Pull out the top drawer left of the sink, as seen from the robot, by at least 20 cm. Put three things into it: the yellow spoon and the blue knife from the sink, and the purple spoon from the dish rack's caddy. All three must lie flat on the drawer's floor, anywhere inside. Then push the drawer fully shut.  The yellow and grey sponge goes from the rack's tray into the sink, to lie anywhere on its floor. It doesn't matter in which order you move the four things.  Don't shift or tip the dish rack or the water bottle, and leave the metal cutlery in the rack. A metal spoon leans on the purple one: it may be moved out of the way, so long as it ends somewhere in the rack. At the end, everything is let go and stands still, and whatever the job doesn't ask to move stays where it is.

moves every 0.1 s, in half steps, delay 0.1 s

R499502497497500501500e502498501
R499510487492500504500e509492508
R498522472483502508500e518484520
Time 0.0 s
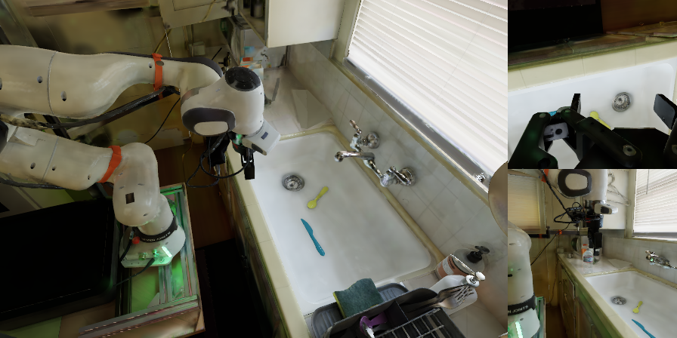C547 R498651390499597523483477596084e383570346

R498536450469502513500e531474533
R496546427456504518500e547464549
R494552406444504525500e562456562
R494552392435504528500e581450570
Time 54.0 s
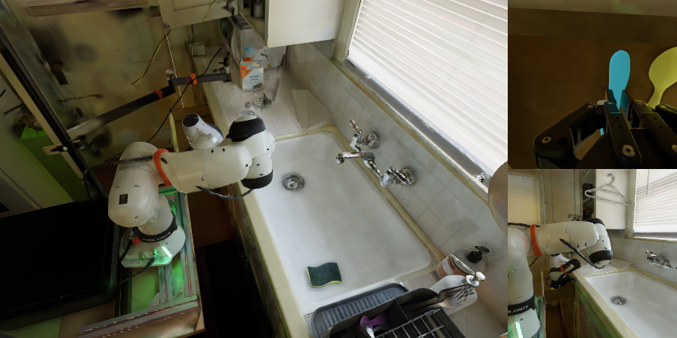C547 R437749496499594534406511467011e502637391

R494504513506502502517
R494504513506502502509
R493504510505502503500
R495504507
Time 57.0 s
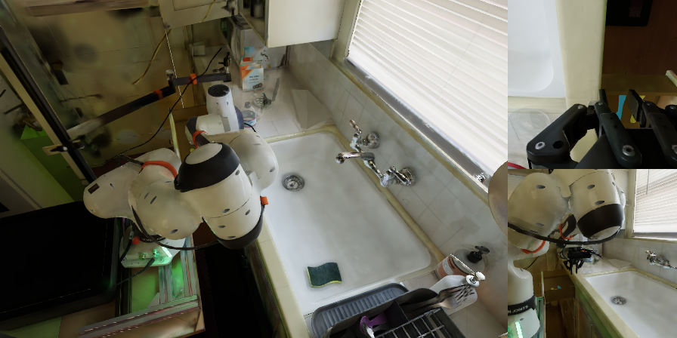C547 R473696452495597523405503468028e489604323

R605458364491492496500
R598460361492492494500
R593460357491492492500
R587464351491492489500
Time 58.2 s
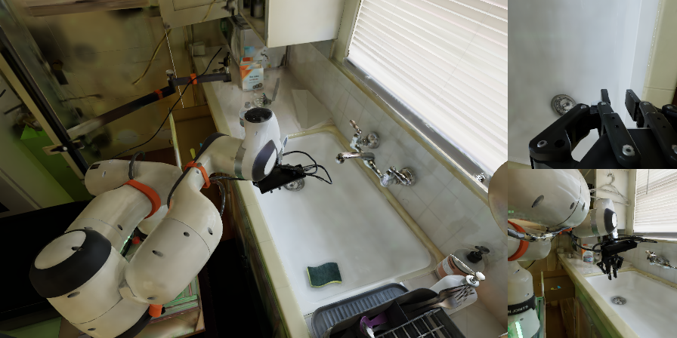C547 R524681389520597511408523469023e440614285

R541444330483500479500
R535440328483502479500
R534438327480504479500
R532436326480504479500e384512510
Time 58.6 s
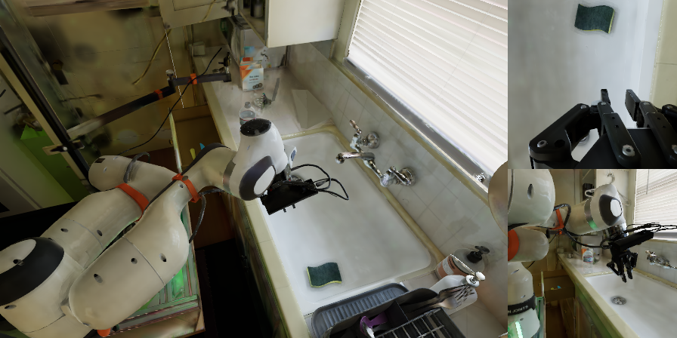C547 R533673365533594504410532470023e422617283

R532436326482504480500e394506517
R534436327482504480500
R537434329483504479500
R540434331483504479500
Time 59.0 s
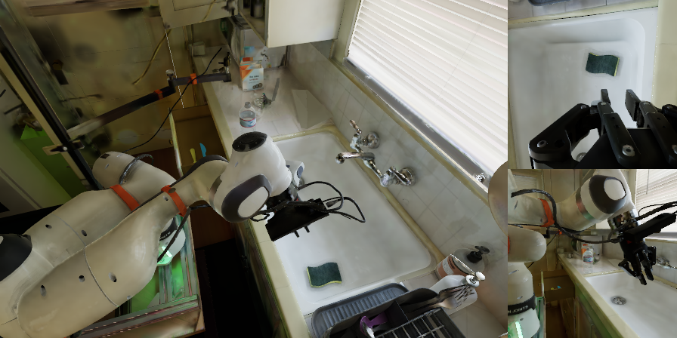C547 R539664339543590495413540472023e407618284

R541434334483504479500e443494519
R542438335484504477500e453490519
R542442335485504480500
R541476341487502487500
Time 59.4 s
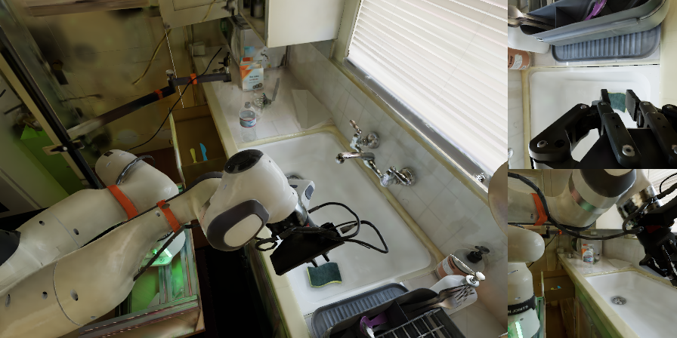C547 R547654314554583486417549473023e400619286

R541504351488500492500
R536524384492498497500e507488500
R531530412494496501500e513482499
R519518448496496502500
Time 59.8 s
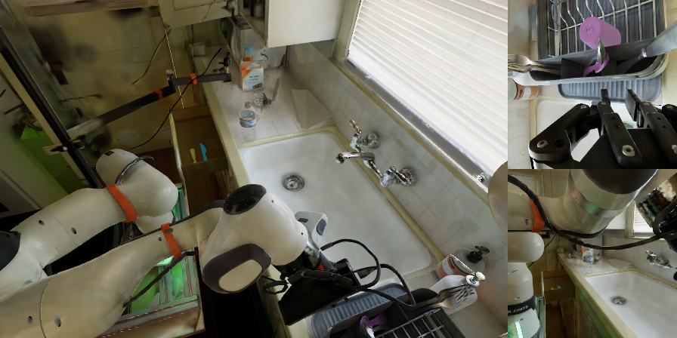C547 R552654293559579483420553473023e398621286

R510506471493498503500
R504498483492498504500
R501496488492498504500
R498498489492498504500
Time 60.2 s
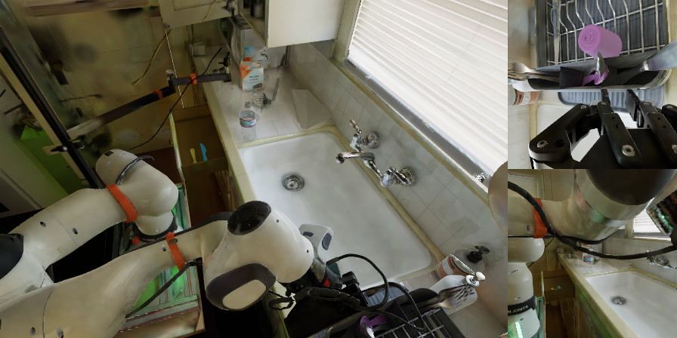C547 R555656290559579484420554473023e399622286

R496498488492498504500
R497498491493498503500
R496500492
R496500495
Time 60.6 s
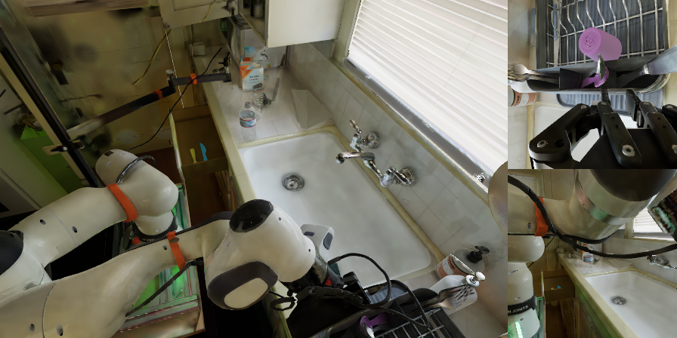C547 R555656289559579482420552471023e399619286

R494502498
R494502501
R494502501
R495502504
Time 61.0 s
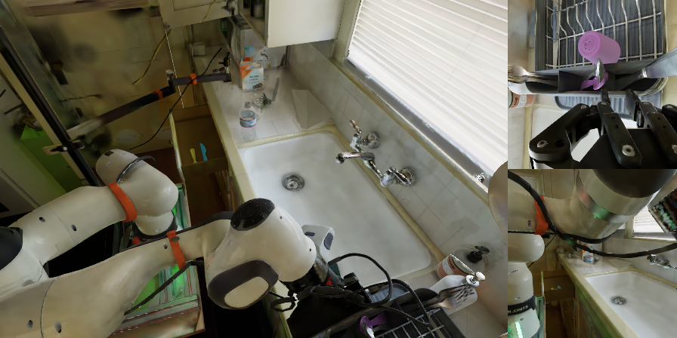C547 R555655288558579480420551470023e399618287

R497502505
R497502508
R499502509
R500502507
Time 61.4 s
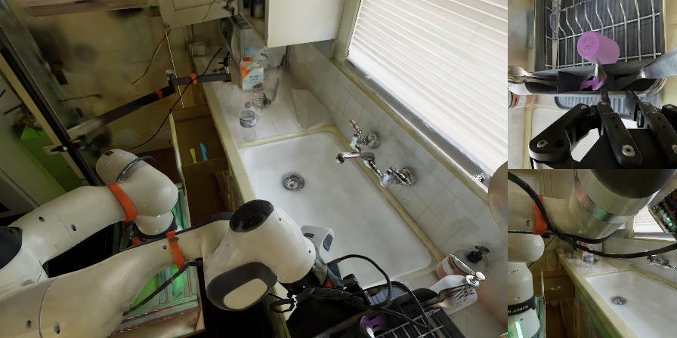C547 R554656287558579481420552470023e399618287

R498500506
R499500504
hold
hold
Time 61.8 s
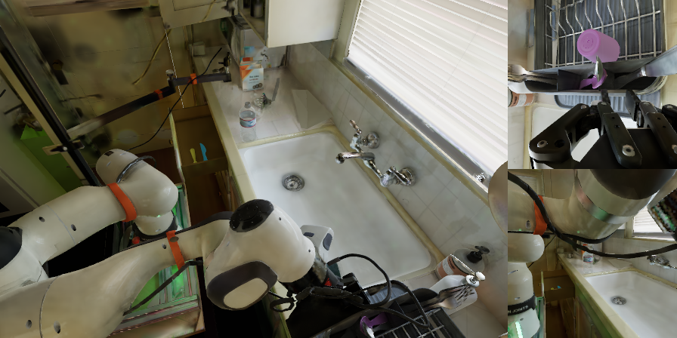C547 R554656288558579481420552470023e399618287

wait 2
R511512495
R522524489
R534538482
R546542476e545504484
R554538474e550502483
R554530474
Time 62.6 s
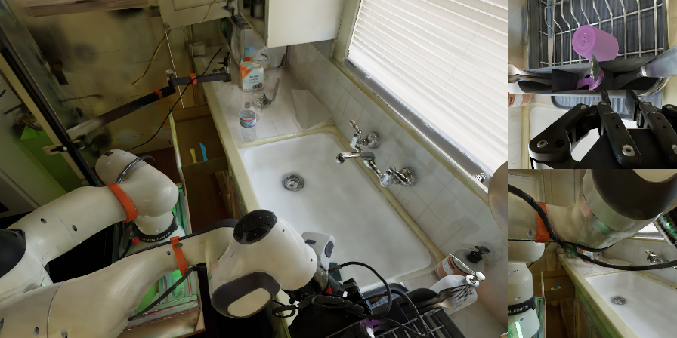C547 R556662287558580484420552471023e401619286

R552522477493502500500
R548518479493502500500
R542522480494502501500
R541528482494504501500
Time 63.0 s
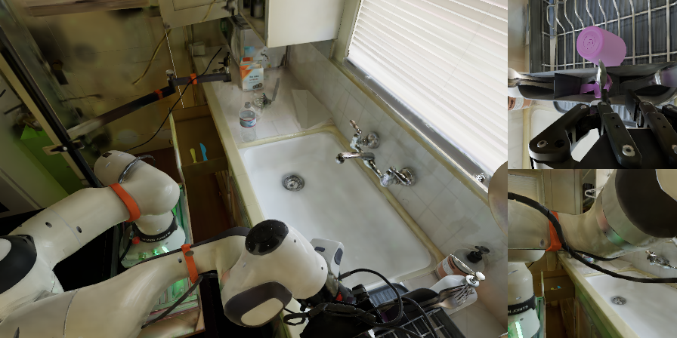C547 R561664286559579484420553471023e405620284

R533526484494504501500
R525518488494504501500
R523506491494504501490
R520500492494504498490
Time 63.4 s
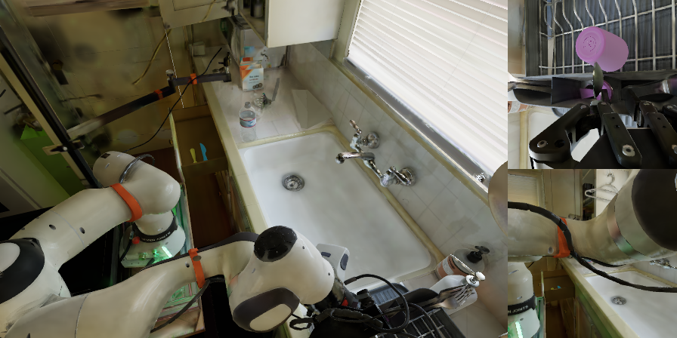C547 R564667285558580484420552470022e408621283

R522498493494504498478
R521498490494504501487
R520498489494504501489
R515502489494506501495
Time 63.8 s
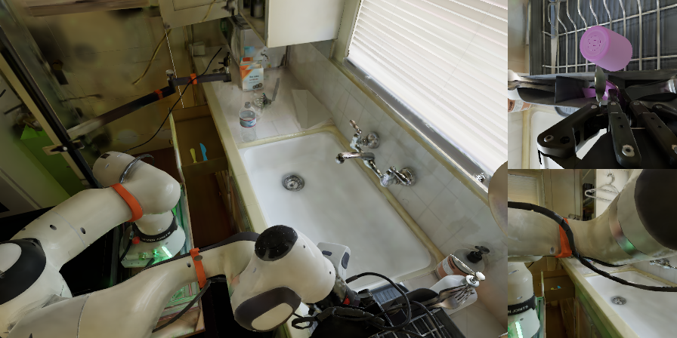C547 R565667286559579485421553470005e409621283

R507484486492506504495
R501466484493506507495
R492446483492506509495
R485434483491506513495
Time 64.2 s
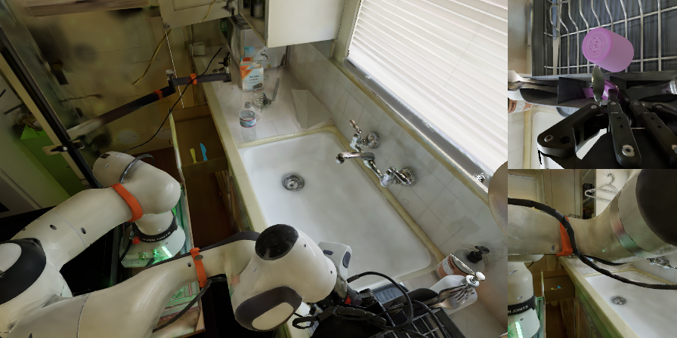C547 R565665286559579485421553470005e409620283

R477426480489504517495
R471424478488504518495
R468420476486504520495
R464418475487504523496
